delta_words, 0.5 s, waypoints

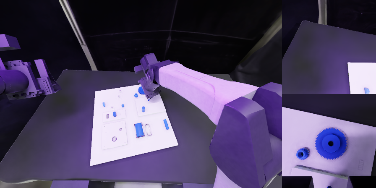R 47 463 298, -16 92 37, 91 0 41, 10. L -335 292 219, -14 66 73, 98 -1 21, 73. Camera 510, 0 82 57, 100 0 0

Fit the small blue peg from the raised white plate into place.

R left 24 up 56 near 27 tipnear 2 ccw 6 tipright 2 close 10 L right 1 tipaway 0
